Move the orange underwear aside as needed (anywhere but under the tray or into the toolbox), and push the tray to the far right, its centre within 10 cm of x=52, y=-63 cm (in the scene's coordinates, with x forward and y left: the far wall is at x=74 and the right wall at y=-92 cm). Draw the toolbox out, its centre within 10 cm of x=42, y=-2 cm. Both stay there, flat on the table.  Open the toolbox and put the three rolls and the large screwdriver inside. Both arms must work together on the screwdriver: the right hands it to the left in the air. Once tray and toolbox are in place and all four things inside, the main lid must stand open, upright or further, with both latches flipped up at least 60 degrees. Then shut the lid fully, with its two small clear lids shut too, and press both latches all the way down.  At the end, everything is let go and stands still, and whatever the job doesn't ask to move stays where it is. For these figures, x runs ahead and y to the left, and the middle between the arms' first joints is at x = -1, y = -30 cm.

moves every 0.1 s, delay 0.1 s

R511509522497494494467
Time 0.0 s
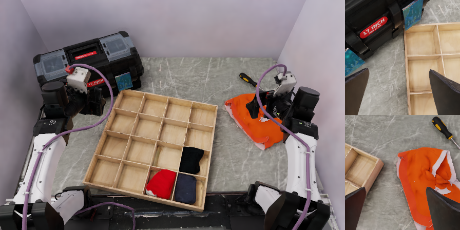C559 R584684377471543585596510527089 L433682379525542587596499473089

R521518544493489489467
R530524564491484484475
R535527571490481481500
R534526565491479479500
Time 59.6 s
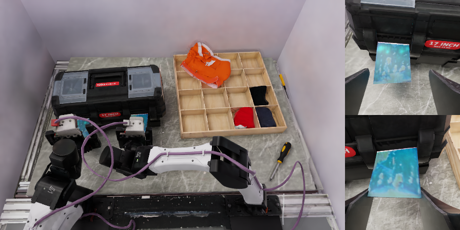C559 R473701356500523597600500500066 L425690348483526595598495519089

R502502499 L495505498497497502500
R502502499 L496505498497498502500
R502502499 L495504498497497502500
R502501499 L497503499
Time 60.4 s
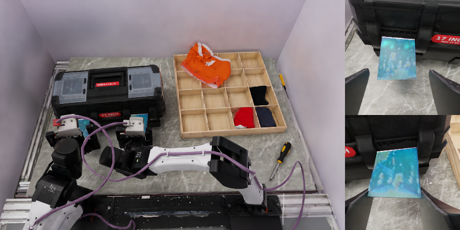C559 R473701356500523597600500500066 L424692348479529593598499522089

L501497500
L501497501
hold
hold
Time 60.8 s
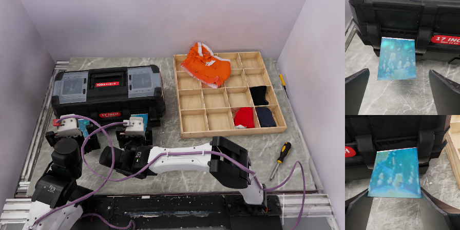C559 R473701356500523597600500500066 L424692348479529593598499522089

hold
hold
hold
L512495507503509500460
L523491514505516500460
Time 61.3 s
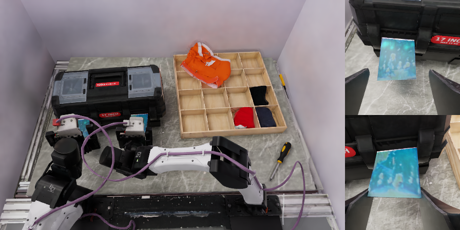C559 R473701356500523597600500500066 L424692348479529593598499522084

L534486521507524500460
L540485525508528501460
L540487525508530501460
L539488523509531501468
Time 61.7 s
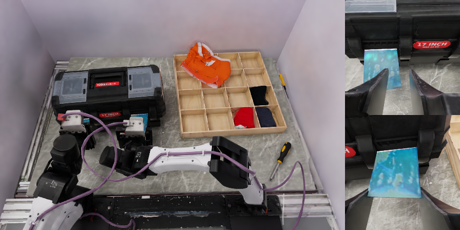C559 R474701356500523597600500500066 L431689353496525597600498505021

L532496523508524501490
L526504522507517501500
L519515521504511501500
L512521520503508501500
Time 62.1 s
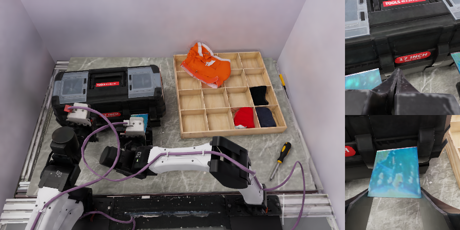C559 R474702355500524597600500500066 L437687360512521597599499487000

L507521520504506500500
L504521520504504500500
L502513514505503500500
L503504507505503500500
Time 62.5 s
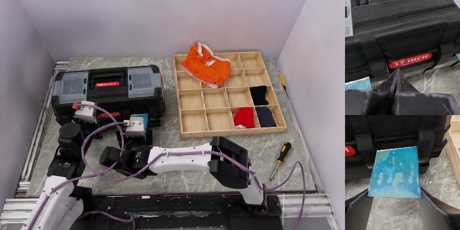C559 R474702355500524597600500500066 L439695366516523596599499484000

L502497502506503500500
L502497499505503500500
L501501498503502500500
L501504498
